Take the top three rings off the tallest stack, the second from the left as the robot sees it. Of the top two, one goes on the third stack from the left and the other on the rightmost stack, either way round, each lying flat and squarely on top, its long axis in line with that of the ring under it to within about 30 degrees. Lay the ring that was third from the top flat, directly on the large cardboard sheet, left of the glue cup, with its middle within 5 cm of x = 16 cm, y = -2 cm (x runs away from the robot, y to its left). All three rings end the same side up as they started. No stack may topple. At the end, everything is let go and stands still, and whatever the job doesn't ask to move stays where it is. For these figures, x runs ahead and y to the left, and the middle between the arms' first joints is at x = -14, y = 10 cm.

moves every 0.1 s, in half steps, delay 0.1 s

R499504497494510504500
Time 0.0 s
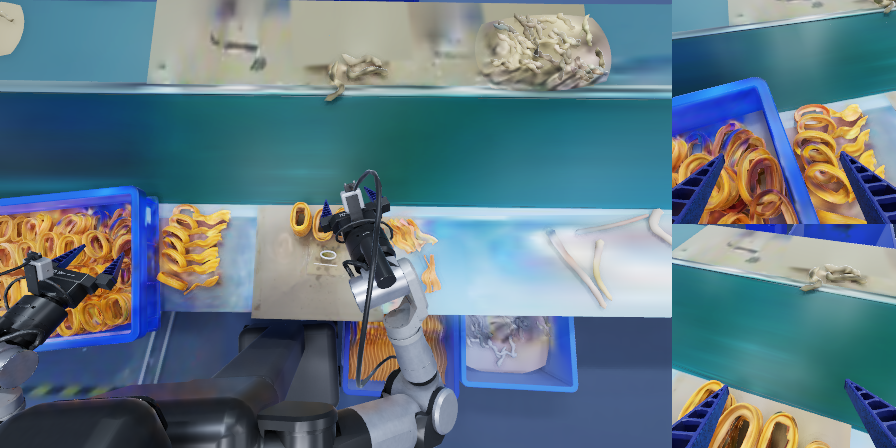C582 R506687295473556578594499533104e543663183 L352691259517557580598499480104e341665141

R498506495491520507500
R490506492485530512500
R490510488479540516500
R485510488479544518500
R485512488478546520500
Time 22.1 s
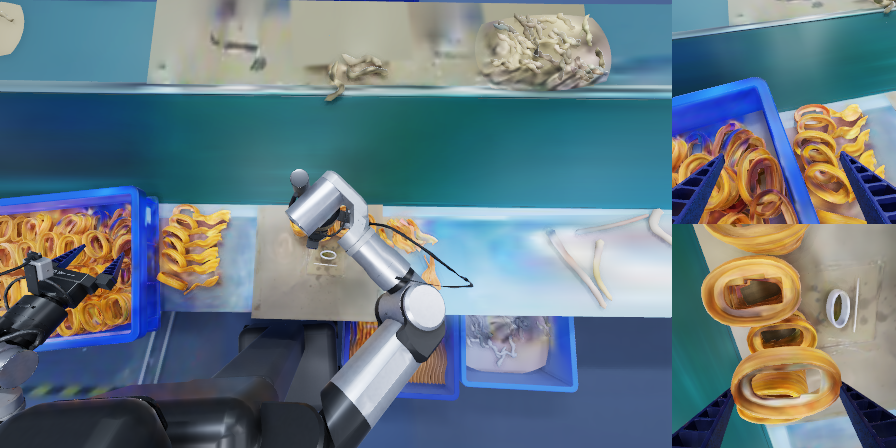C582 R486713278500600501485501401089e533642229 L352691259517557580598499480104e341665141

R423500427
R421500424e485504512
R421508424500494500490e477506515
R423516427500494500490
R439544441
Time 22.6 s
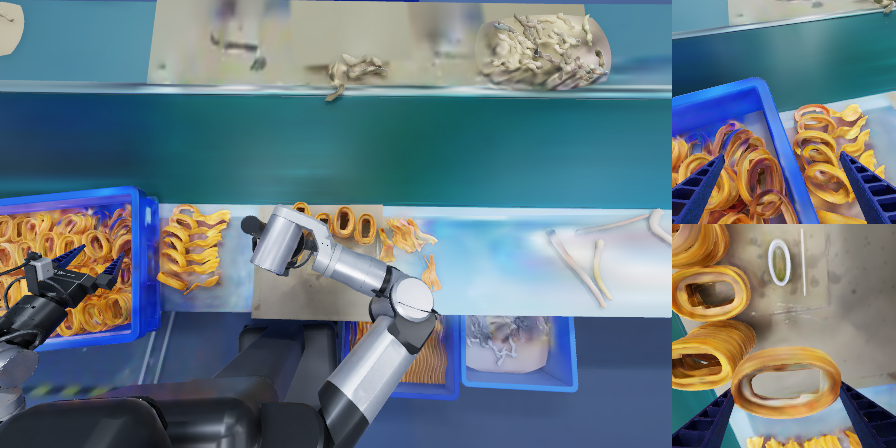C582 R467714260500600501485501401089e530646230 L352691259517557580598499480104e341665141

R454566457
R478578473
R490578486e490526488
R500570494e493522489
R500562494
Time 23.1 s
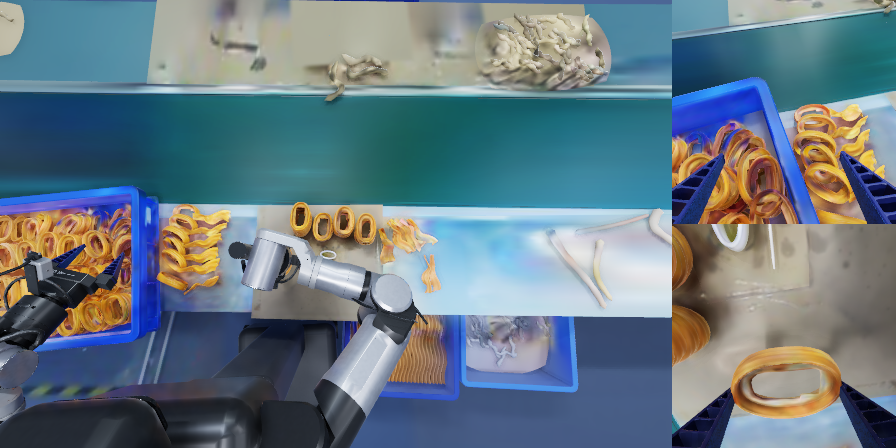C582 R459731253500600501486501401089e524654229 L352691259517557580598499480104e341665141

R500550496
R501540496
R501528498
R501522496
R499512497500498500516
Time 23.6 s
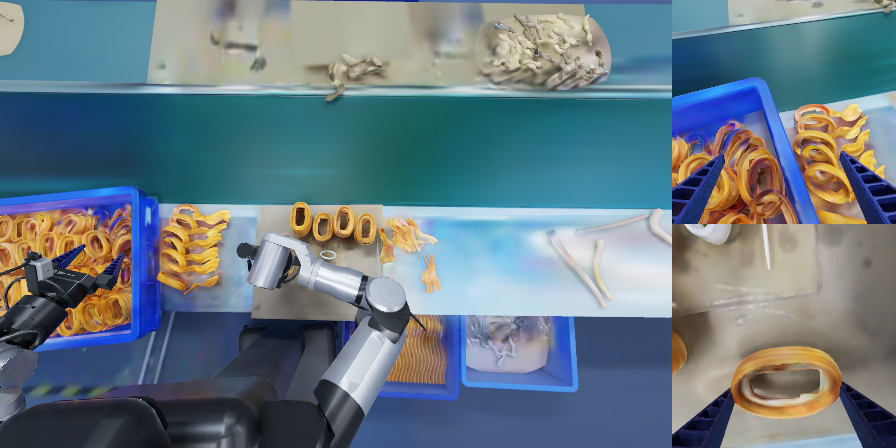C582 R459741252500600500486500401089e523658227 L352691259517557580598499480104e341665141

R499506497500498500516
R498502499500498500512
hold
hold
hold
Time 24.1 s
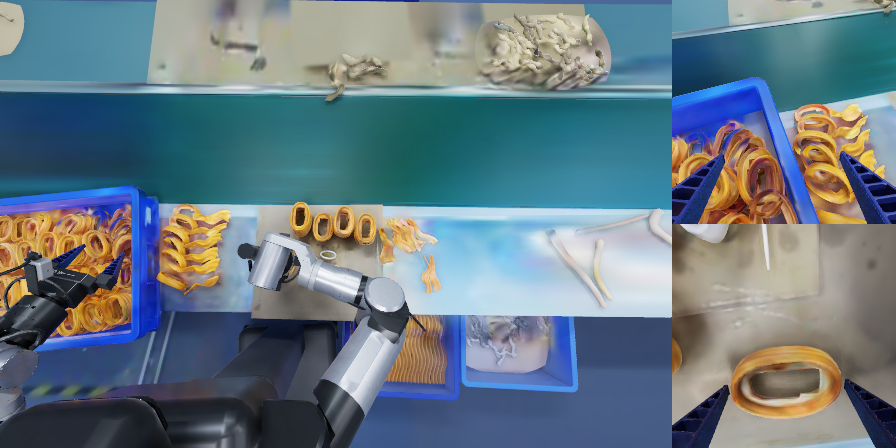C582 R459742252500600500487500401103e523658227 L352691259517557580598499480104e341665141

hold
R498482499
R498460499
R499438504
R500426504
R500428504
R500436504
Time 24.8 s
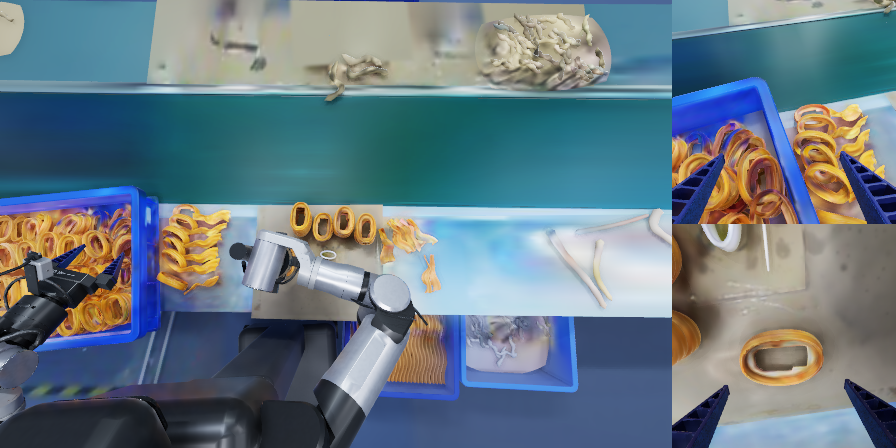C582 R459730251500600500488500401103e524654229 L352691259517557580598499480104e341665141

R499448504
R499458504
R501478503
R501492503
hold
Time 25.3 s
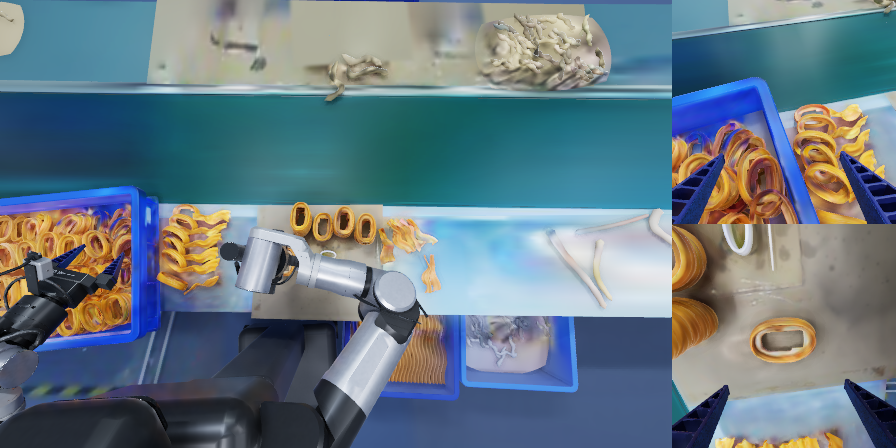C582 R459720252500600500488500401103e525650231 L352691259517557580598499480104e341665141

hold
hold
hold
hold
hold
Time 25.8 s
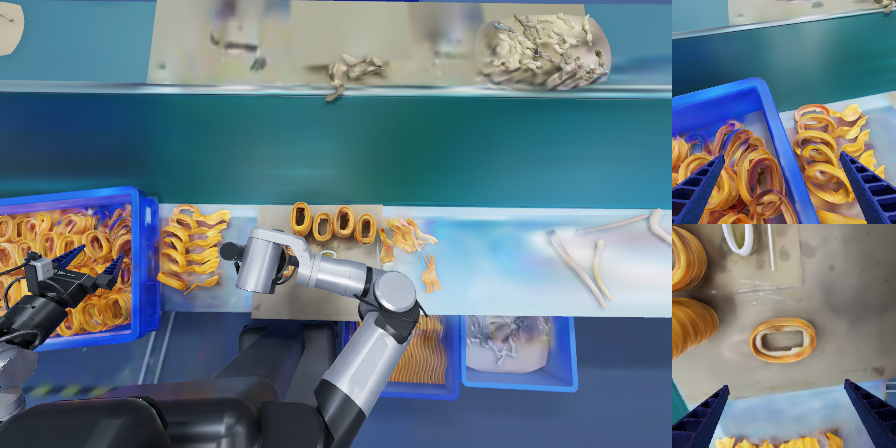C582 R459720252500600500488500401103e525650231 L352691259517557580598499480104e341665141

hold
hold
hold
hold
hold
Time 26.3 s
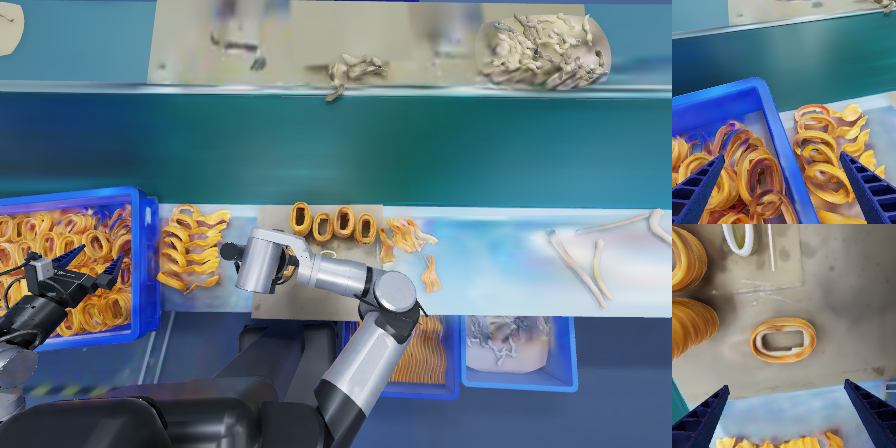C582 R459720252500600500488500401103e525650231 L352691259517557580598499480104e341665141

hold
hold
hold
hold
hold
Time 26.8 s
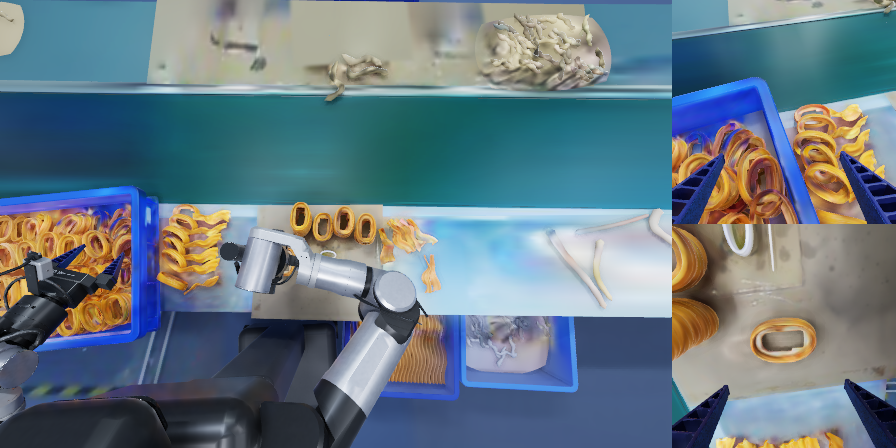C582 R459720252500600500488500401103e525650231 L352691259517557580598499480104e341665141

done
